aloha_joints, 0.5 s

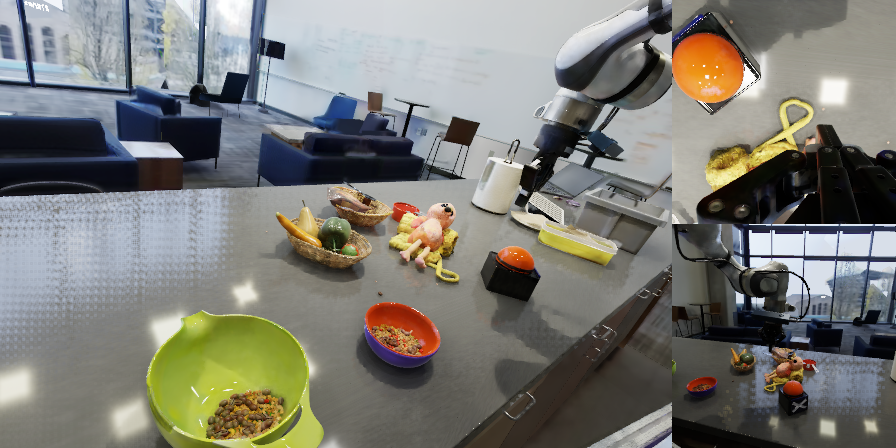R joints -2 -7 -18 -134 6 127 -39, 461 -148 254, 2 12 -99, -25 96 11, 0. Camera 24 581 442, 78 -48 -41, -44 -88 20
[-0.043, -0.123, -0.313, -2.341, 0.112, 2.216, -0.678, 0.00]

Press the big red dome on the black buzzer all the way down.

[-0.127, 0.133, -0.393, -2.195, 0.087, 2.326, -0.844, 0.00]
